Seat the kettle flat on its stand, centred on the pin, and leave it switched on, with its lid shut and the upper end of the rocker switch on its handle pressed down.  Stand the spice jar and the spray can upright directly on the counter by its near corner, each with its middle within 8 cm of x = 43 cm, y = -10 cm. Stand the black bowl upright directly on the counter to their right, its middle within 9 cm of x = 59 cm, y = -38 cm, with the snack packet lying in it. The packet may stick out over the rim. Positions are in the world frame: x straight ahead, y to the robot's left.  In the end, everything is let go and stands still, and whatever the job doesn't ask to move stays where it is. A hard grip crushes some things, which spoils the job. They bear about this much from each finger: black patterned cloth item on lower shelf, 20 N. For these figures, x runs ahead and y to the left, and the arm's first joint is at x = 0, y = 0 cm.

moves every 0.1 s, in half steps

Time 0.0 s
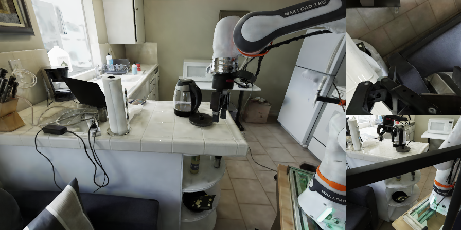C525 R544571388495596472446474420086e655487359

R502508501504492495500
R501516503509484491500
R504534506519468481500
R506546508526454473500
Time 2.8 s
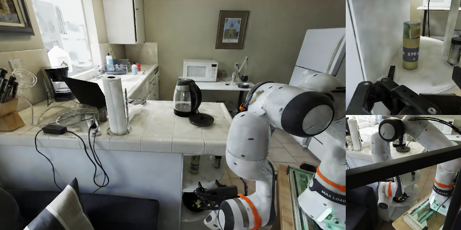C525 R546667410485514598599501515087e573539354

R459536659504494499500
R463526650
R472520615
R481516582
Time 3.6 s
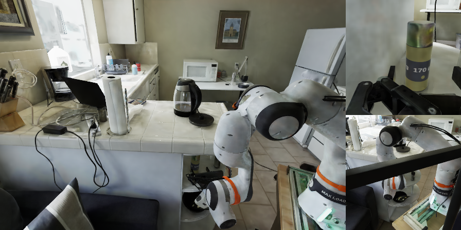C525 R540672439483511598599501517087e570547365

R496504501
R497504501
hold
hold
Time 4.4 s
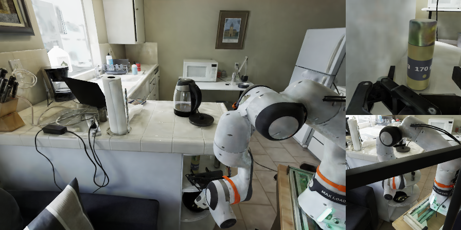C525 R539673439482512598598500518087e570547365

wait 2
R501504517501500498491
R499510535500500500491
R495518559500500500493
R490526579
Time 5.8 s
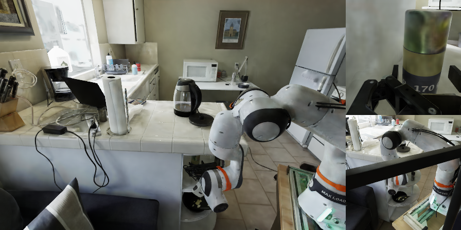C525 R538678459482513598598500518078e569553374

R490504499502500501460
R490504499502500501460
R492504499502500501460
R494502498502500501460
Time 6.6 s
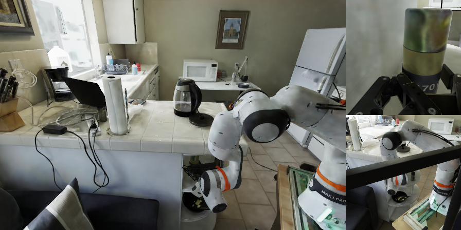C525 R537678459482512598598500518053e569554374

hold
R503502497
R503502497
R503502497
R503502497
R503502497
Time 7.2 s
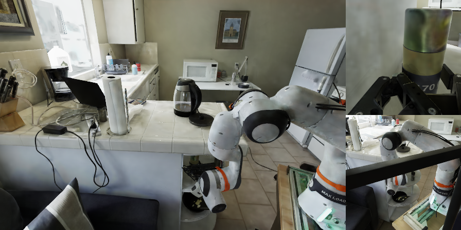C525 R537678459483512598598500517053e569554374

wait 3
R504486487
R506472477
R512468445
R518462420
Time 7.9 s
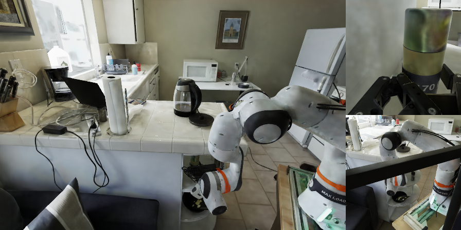C525 R537678455483512598599500517053e569554372

R525456380
R532450355
R535444339
R536438335
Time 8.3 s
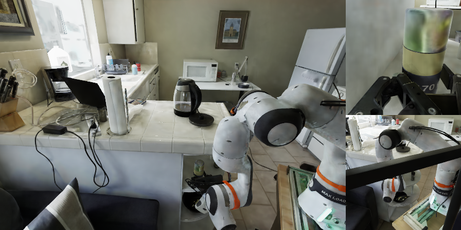C525 R541678432484514598599498517053e569550362

R535430339503498505490
R533424344504498506490
R534400361506502508490
R534378374506504508490
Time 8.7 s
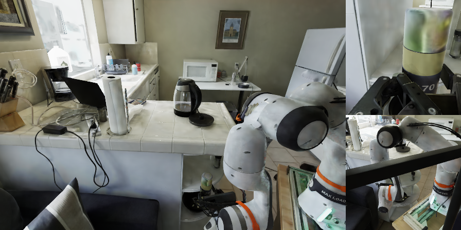C525 R547674406484514598599497516053e571545351

R533340414506508508490
R530308447504512506490
R528284484503516505490
R527272507503518503490
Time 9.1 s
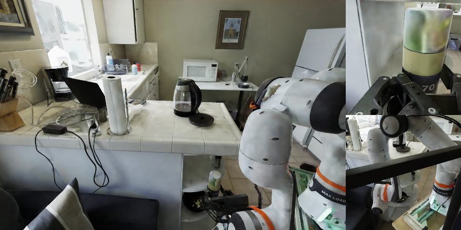C525 R551658394489513599599498511053e577533346

R532266519501518503490
R537268523501518503490
R539272523501518504490
R541274522501518504490
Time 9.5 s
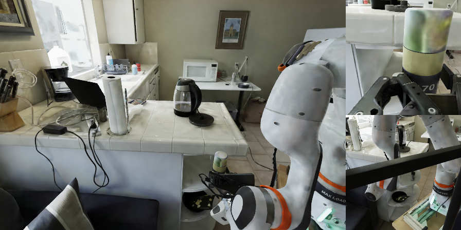C525 R554627393501513599600498499053e595509349

R543278523503518505490
R546280526503518503490
R559300556503516503490
R571318585501514504490
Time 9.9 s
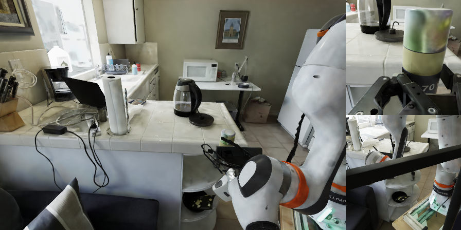C525 R557603394509512599600498491053e612496352

R584368627501510504490
R594410656501508504490
R594450673
R589472677
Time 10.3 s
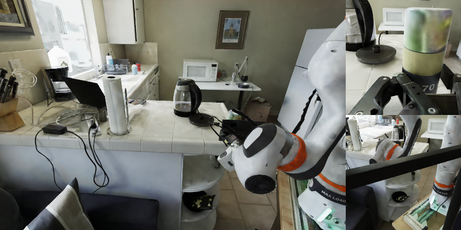C525 R569590415517512598599498484053e632489358

R578486659501494503490
R568492637501494504490
R546506591503494505490
R529516558502494507490
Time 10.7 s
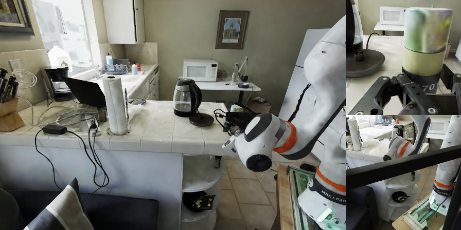C525 R579593434517513598599496483053e638488362

R511520529504494508490
R503520518504494508490
R497520514506494508490
R497518516506496508490
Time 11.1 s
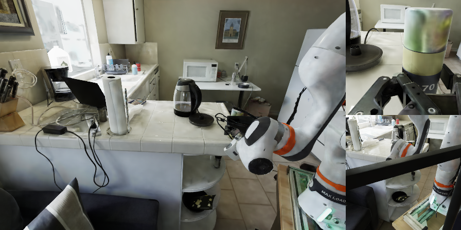C525 R580598435516514598599496484053e635488362

R495508515506496508490
R495504515504496508490
R496504513502498507490
R496504513502498507490
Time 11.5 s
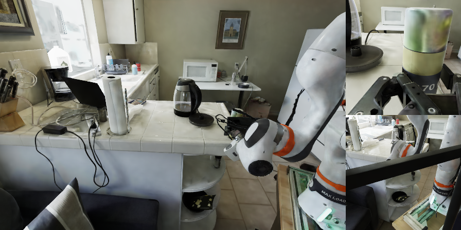C525 R580598435515512598599497485053e633489363

R496504513502498507490
R496504513502498507490
R496504513500498506490
R496504513500498506490
R496504513500498506528
R496504513501498504528
R499504510501498504528
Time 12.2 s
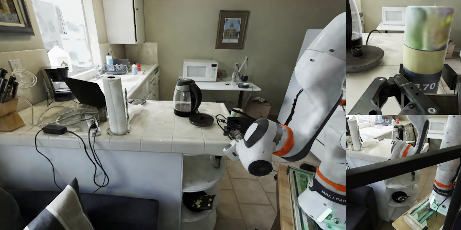C525 R580599436514512598599499486065e632489363

R498498506501498503520
R496490482501500503511
R492486460
R483486418
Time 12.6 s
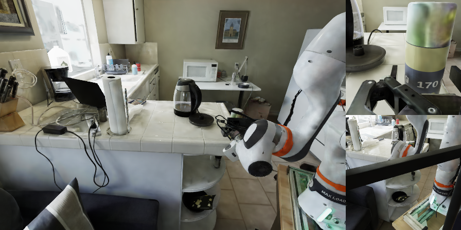C525 R579600435514513598599500486080e631489363

R479486381
R463492351503504499500
R451502338503506497500
R444534344503510497487
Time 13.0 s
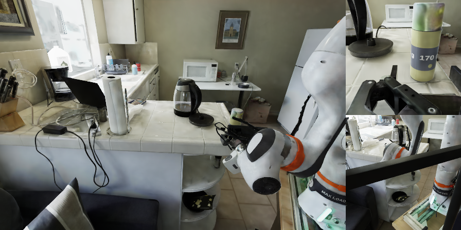C525 R572600416512514598599502487079e627490358

R441562354503514497487
R452606391504516495489
R462640424504516495500
R476664458504518493500
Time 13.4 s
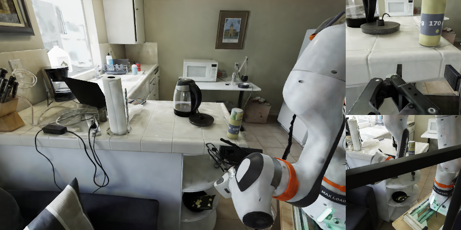C525 R563615400515517597599502484067e607499354

R485674476506518494500
R488676485506516496500
R485678489506514496500
R482676496505512497500
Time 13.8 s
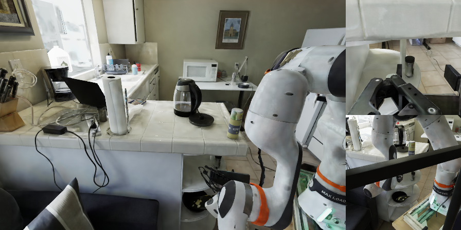C525 R562641400523516596597500477067e585518354

R478674503505510497500
R489654539505508497500
R501636572504506499500
R518596609
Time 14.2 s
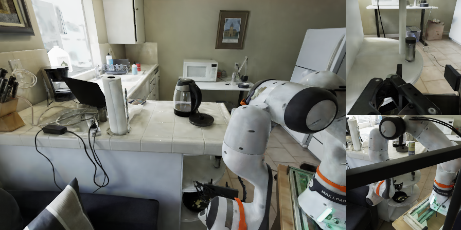C525 R561664408526515595596500474067e573538355

R531562635
R542534647
R545518650
R547510638
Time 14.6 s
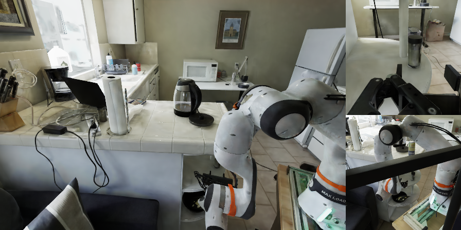C525 R566672432527514595596501472067e570545364

R546508623
R537504586
R528502556
R515498520
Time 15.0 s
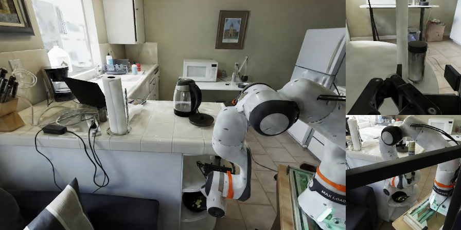C525 R571674449528514595596501471067e570547372

R507494498
R503492486
R501490485
R501490485
R501490485
R501490485
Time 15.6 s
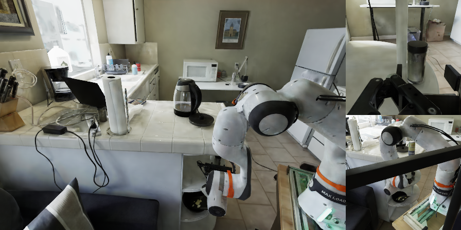C525 R571674449528515595596500472067e570547372

R500490487
R501490492
R501488496
R500490500
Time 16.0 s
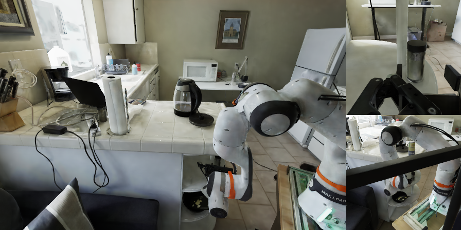C525 R571674448526515595596500473067e570547371

R502492501
R502496501
hold
hold
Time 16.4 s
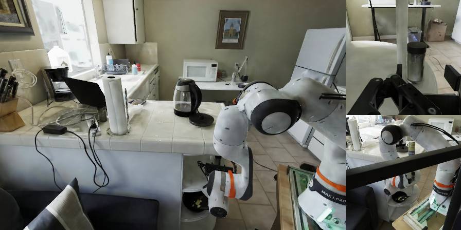C525 R571673448527515595596501473067e571546371

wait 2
R505508523
R511514542
R516522571
R520532593
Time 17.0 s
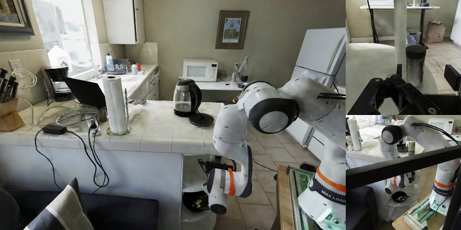C525 R573672451527514595596500472067e571546373

R520542599
R516548596
R511546582
R505544567
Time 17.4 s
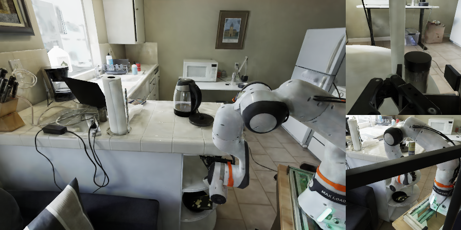C525 R578675466529514595596500471067e571549380

R496536543
R491530527
R487524515
R486522510
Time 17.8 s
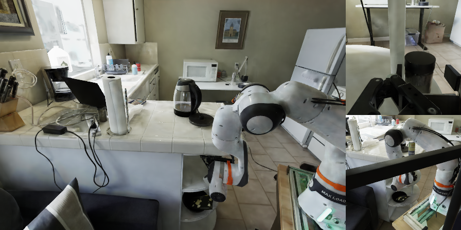C525 R579677469529514595596500471067e571551382

R487520508497496501460
R489520509498496499460
R491516509500496500460
R494512506500496500460
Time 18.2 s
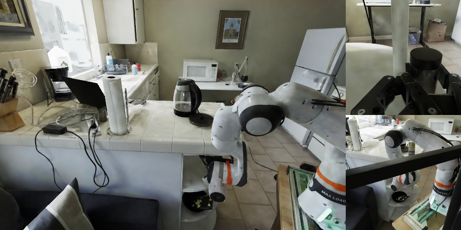C525 R578679470528515595596500472044e571553382

R497508503500498500460
R496508499500498500460
R497508497498498499460
R497508497
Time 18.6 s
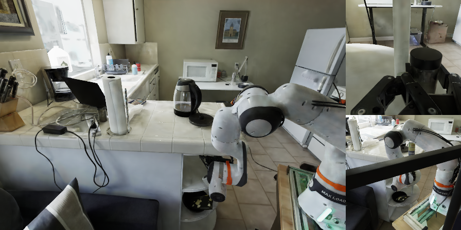C525 R577679470527514595596500473043e571553381

R499508497
R499508496
R499508496
R499508496
R496492486
R494478475
R485474444
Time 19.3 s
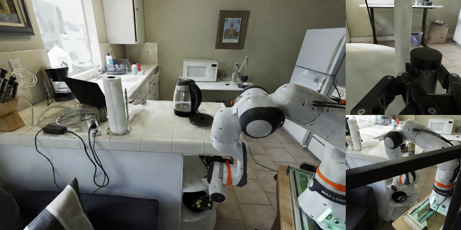C525 R576679470526514596596500474043e570553380

R479470413
R473466371
R471460341
R468454323501506498490
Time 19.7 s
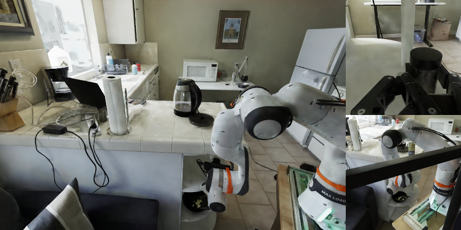C525 R571679457524516596597501475043e570551374

R468450317501506496490
R471444322504506495490
R473440329504506495490
R473434335504508493490
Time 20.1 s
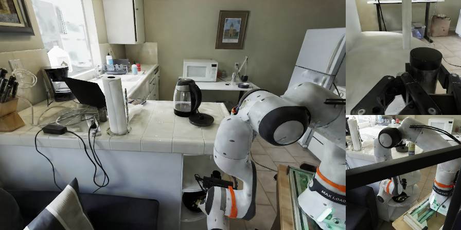C525 R563677425523517596597503476044e570548360

R468432337505508491490
R468406350505506491490
R469384359505504491490
R481342399505502491490
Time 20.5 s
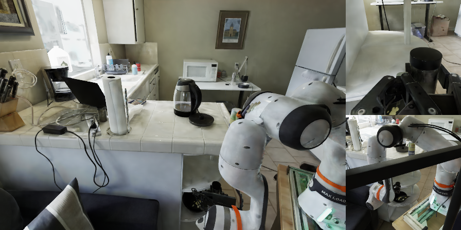C525 R556671402522517596597503477044e572544350

R492310434505502491490
R505284472503500491490
R521270494503500491490
R532264506501498490490
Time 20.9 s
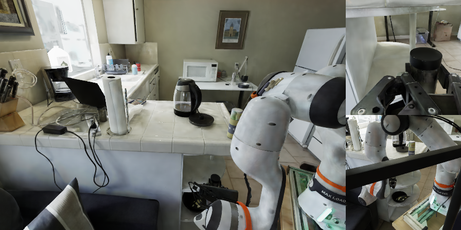C525 R551648395519515597598504480044e580528348

R538264506501498490490
R542268506501498492490
R542270506501498492490
R545274511501496492490
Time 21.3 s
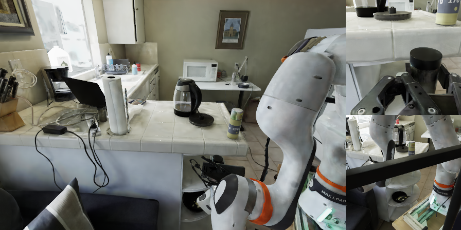C525 R550620395515514598599503484044e596508350

R545276517501496492490
R551300555501498492490
R556324592501498492490
R559376638503498492490
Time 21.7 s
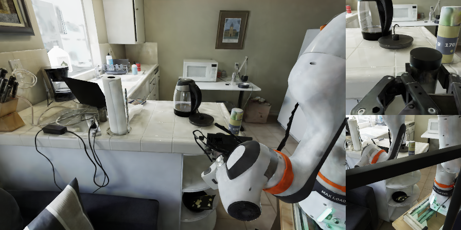C525 R551595401513514598599503487044e616495354

R560424668503500492490
R559468665500500494490
R554492647501500492490
R543510599501500492490
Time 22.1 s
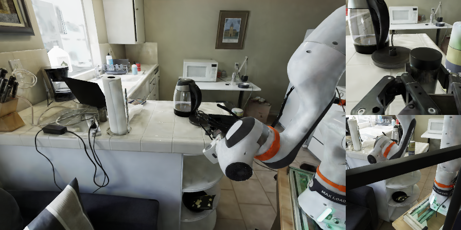C525 R556592425513514598599502487044e624491360

R534520558500500494490
R524522523
R516522508
R515518505
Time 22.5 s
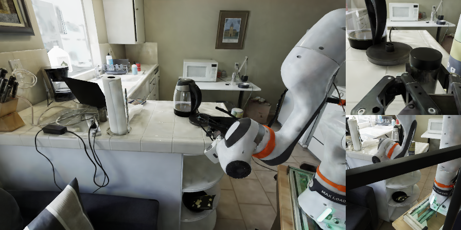C525 R558597429512516598599500487043e622491362

R515516507
R513504506
R513502504
R513502504
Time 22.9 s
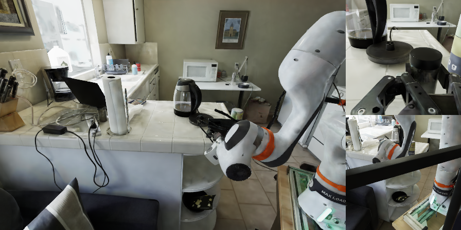C525 R558599429512515598599500488044e621492362

R513502504
R513502504
R513502504
R513502504
R513502504
R513502504503504499528
R513502504503504499528
R513502504503504499528
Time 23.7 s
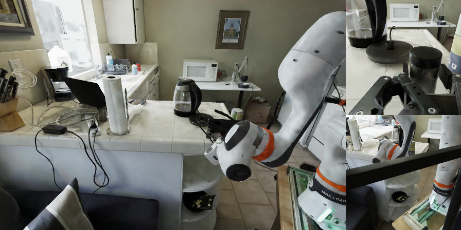C525 R558600429512515598599500488055e620492362

R513500504503504499521
R509490486503502499511
R503482465
R492480423
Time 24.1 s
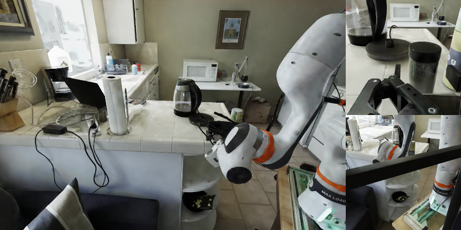C525 R558601427512515598599500488072e619493361

R484482389498500499500
R463498363494496500500
R449516355488490498500
R450552378487490496472
